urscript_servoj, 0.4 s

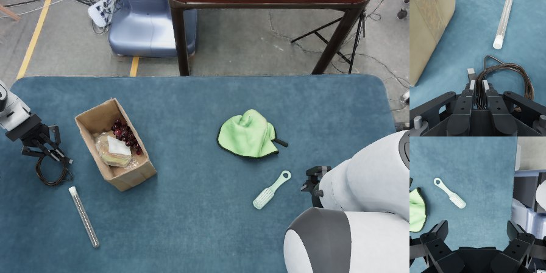R joints 0 -40 -1 -154 1 112 45, 324 -252 305, -3 2 -100, -100 2 3, 85. L joints 25 48 0 -83 -11 96 115, 532 444 50, -42 -42 -80, -75 65 6, 10. Camera 252 -38 876, 39 0 -92, 1 -100 0
servoj([-0.0037, -0.7054, -0.0131, -2.6944, 0.0110, 1.9624, 0.7869]) # right
rq_move(0) # right
servoj([0.4380, 0.8455, -0.0034, -1.4450, -0.2000, 1.6786, 2.0015]) # left
rq_move(225) # left

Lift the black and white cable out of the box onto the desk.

servoj([0.4410, 0.8537, -0.0052, -1.4428, -0.1987, 1.6931, 2.0042]) # left
rq_move(255) # left
